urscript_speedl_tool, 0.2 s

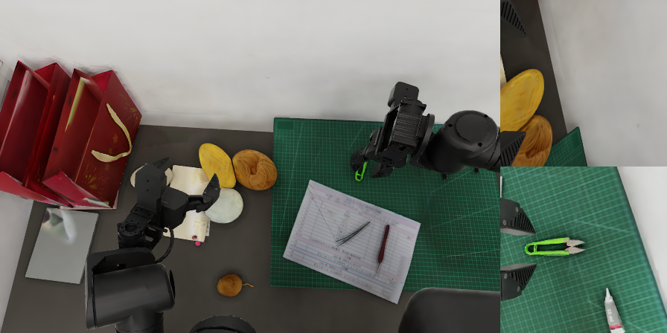R 299 804 262, 0 100 0, 94 0 -34, 38. L -122 740 247, 27 59 76, 94 0 -33, 108. Camera 856, 1 95 32, 100 -1 0

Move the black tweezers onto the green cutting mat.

speedl(in_tool([-0.130, 0.027, 0.003, -0.02, 0.00, 0.63]), a=5) # right
rq_move(166) # right
speedl(in_tool([0.000, 0.000, 0.000, 0.00, 0.00, 0.00]), a=5) # left
rq_move(0) # left
